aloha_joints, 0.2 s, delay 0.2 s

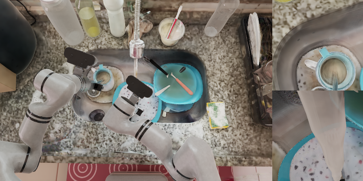R joints 90 129 -102 -29 -152 -80 268, 407 16 71, 26 -10 -96, -56 -83 -6, 28. L joints -54 -102 87 71 144 93 -188, 478 170 157, 33 -11 -94, -34 -94 -1, 29. Camera 223 3 909, 29 1 -96, 1 -100 0
[-0.945, -1.773, 1.525, 1.244, 2.508, 1.624, -3.280, 0.45, 1.574, 2.260, -1.782, -0.513, -2.655, -1.391, 4.676, 0.44]

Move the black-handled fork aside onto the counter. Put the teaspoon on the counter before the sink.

[-0.993, -1.780, 1.533, 0.983, 2.468, 1.445, -3.101, 0.43, 1.655, 2.259, -2.118, -0.289, -2.291, -1.175, 4.681, 0.00]
